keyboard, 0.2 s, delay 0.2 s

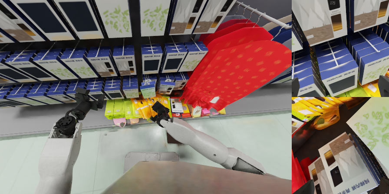R 108 653 332, 3 64 77, -79 -46 42, 70. L -288 443 304, 17 25 95, 96 17 -21, 89. Base. Camera 1099, 0 85 53, 100 0 0

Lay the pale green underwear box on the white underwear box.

R> a20 r22 w10 q6 l6
